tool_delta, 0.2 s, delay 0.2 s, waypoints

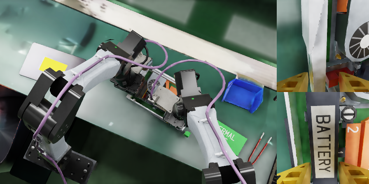R 110 1028 184, -16 98 12, 53 -1 85, 29. L -10 1036 259, 29 94 -17, 81 -34 -48, 33. Camera 1064, 0 97 24, 100 0 0

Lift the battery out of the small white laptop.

R500499497502509500490 L499501498500499500497
